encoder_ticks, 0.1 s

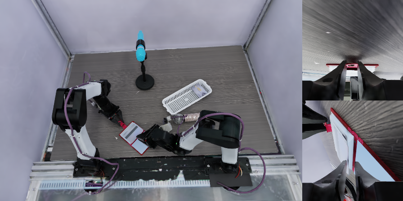R joints 73 106 32 41 21 102, 144 95 20, 55 65 -52, -32 -41 -85, 13. L joints -6 107 60 -55 15 -53, 232 207 14, -23 -25 -94, 75 -66 0, 19. Camera -196 -2 953, 51 4 -86, -1 -100 -5
2878,3253,2407,2513,2282,3206,13,1976,3260,2733,1419,2223,1445,19

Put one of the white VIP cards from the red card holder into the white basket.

2874,3250,2411,2505,2272,3205,4,1976,3260,2733,1419,2223,1445,0
